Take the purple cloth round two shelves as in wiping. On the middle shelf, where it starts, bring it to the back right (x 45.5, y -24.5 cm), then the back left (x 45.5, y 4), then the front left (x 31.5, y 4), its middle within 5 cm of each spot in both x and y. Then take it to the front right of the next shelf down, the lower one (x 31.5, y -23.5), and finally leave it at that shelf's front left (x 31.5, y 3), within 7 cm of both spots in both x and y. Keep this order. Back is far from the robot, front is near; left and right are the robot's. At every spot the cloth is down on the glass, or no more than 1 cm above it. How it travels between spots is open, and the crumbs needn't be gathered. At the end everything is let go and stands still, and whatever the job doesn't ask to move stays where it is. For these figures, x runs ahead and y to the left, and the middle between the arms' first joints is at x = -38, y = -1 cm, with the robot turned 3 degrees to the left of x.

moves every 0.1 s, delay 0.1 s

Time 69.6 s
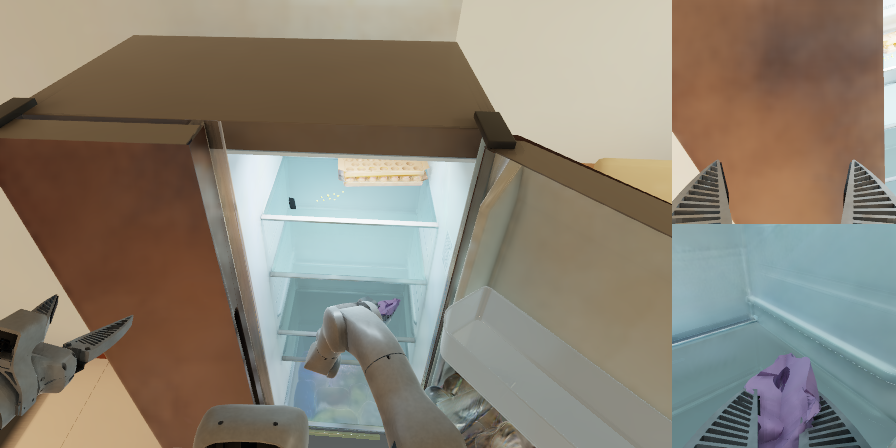C539 R539772471557544570577504436039e516668378 L391643366502537593596526488119e403655220

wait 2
R497503500
R493505501500498500490
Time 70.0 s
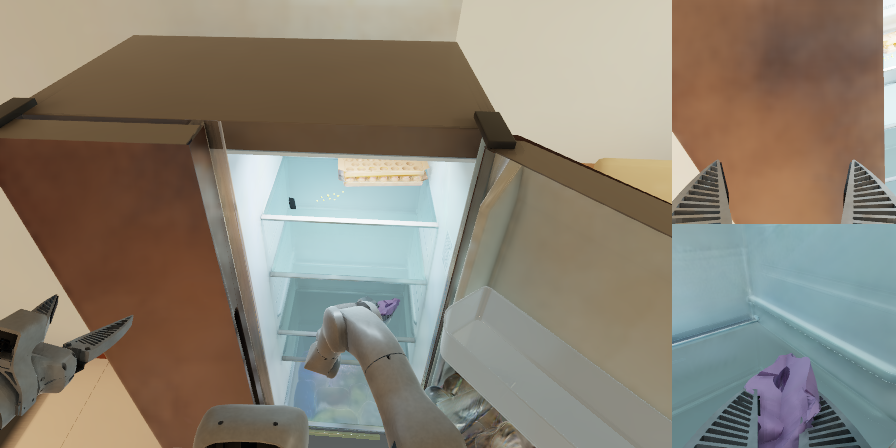C539 R539773471557544570577503436039e516669378 L391643366502537593596526488119e403655220

R482506502500495501490
R473505502500493502490e504503500
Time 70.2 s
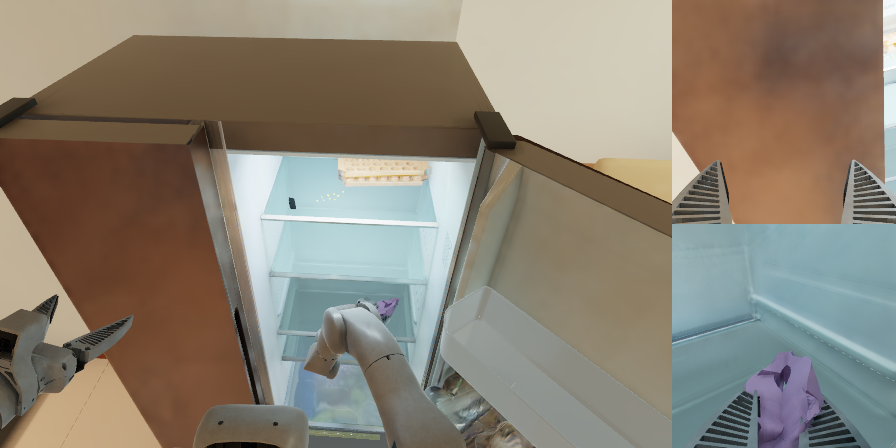C539 R538773472555544571578503437039e516669377 L391643366502537593596526488119e403655220

R459503503499489502490e503499501
R458502502499487502490
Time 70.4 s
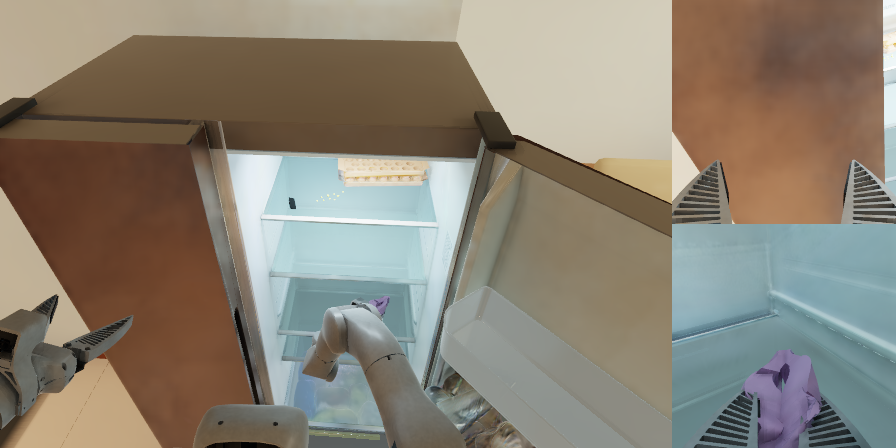C539 R529774473548544576583504445039e516669377 L391643366502537593596526488119e403655220

R448501503499483503490
R441500504498481503490
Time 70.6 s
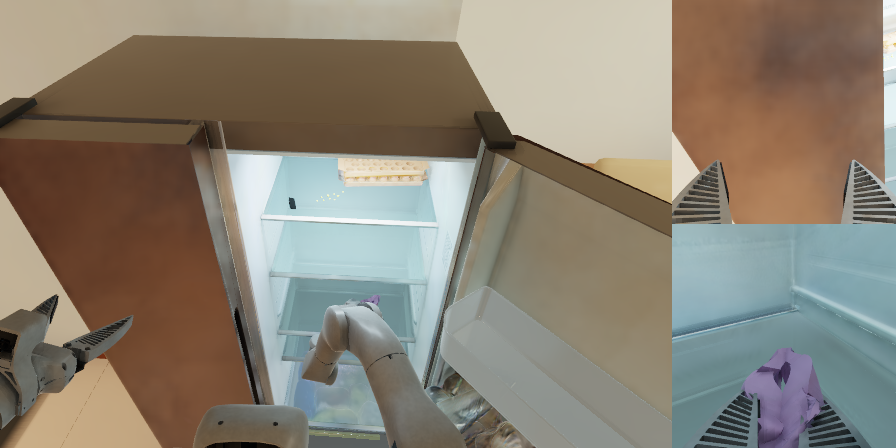C539 R522774473541545579587505452039e516668378 L391643366502537593596526488119e403655220

R439500504498480503490
R439500505498480503490
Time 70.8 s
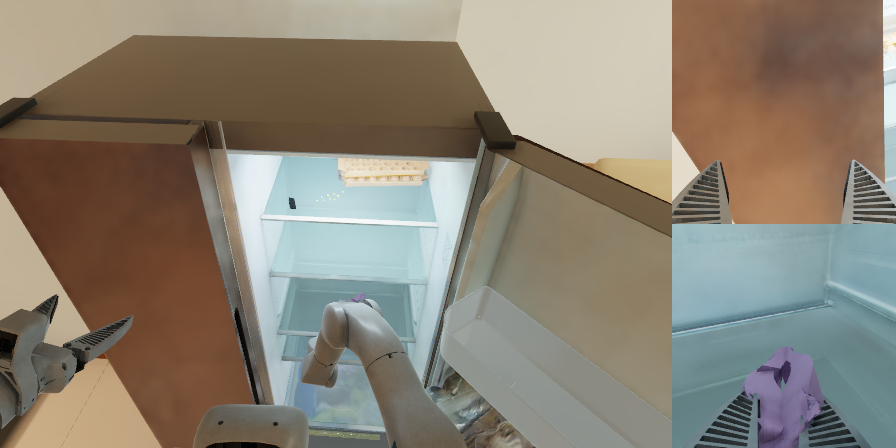C539 R507774474525547585595507468039e516665378 L391643366502537593596526488119e403655220

R443499505497481503490
R444499505497482503490
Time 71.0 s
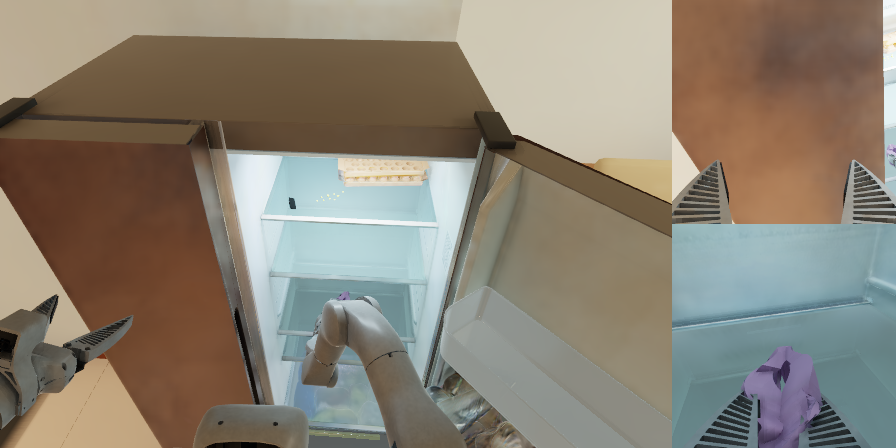C539 R495775475512549586598508481039e516663378 L391643366502537593596526488119e403655220

R453499504497484503490e493487499
R460499503497486502490e493488499
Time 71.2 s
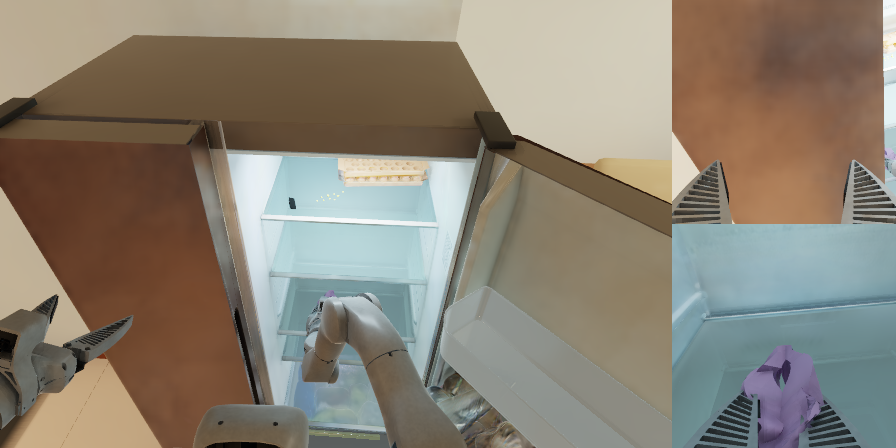C539 R485775476501551586599510493039e515661378 L391643366502537593596526488119e403655220

R468498502498489501490
R473498503499491501490
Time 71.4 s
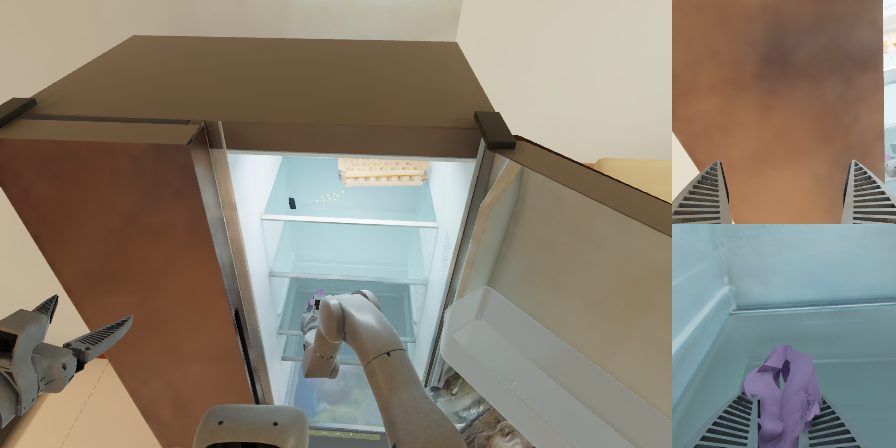C539 R479775476494552585599511501039e514659378 L391643366502537593596526488119e403655220

R483498503499494501490
R488498502499496501490
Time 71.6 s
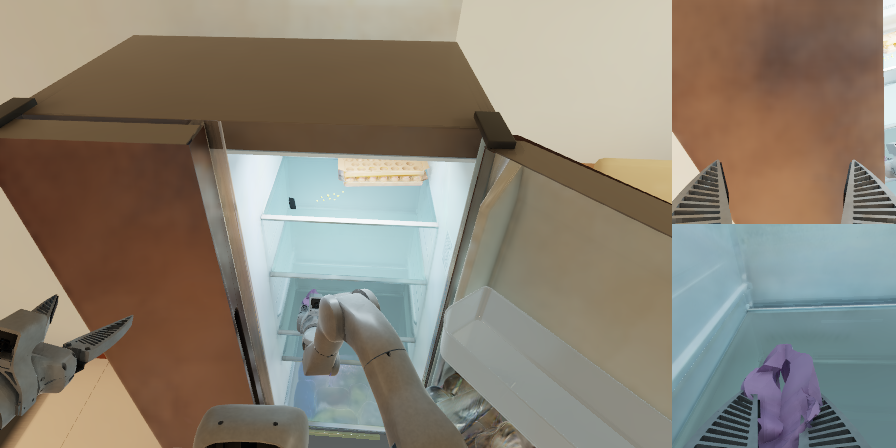C539 R475775477489553584599512505039e514659378 L391643366502537593596526488119e403655220

R495498502
R498498502
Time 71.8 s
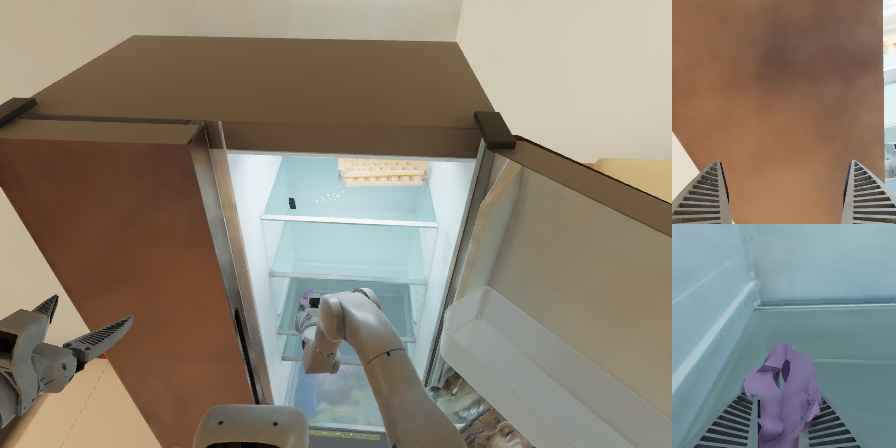C539 R474775477488553584599512507039e514658378 L391643366502537593596526488119e403655220

R499498502
R499498501
